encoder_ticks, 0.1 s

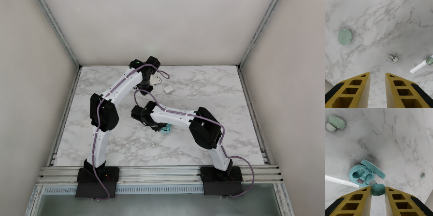R joints 61 119 94 -71 29 23, 256 -24 86, 37 -33 -87, 52 -70 49, 19. L joints -31 127 124 -76 -15 26, 422 89 153, 28 11 -95, -79 -53 -30, 21. Camera -167 -6 951, 51 -1 -86, -1 -100 1
2744,3403,3112,1239,2381,2314,19,1690,3490,3456,1184,1881,2341,21

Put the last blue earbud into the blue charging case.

2741,3442,3150,1211,2329,2251,15,1690,3490,3456,1184,1881,2341,20
